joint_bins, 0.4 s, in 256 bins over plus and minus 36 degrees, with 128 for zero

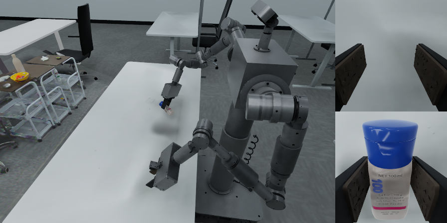R joints 123 -78 -112 -108 41 89 84, 394 -159 77, 32 27 -91, -41 -83 -39, 36. L joints 94 113 -85 -137 6 95 -11, 364 426 155, 56 -4 -83, -3 -100 2, 50. Camera 247 849 833, 10 -78 -62, -99 -13 0

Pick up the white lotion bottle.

116 146 114 109 118 83 99 0 128 128 128 128 128 128 128 164
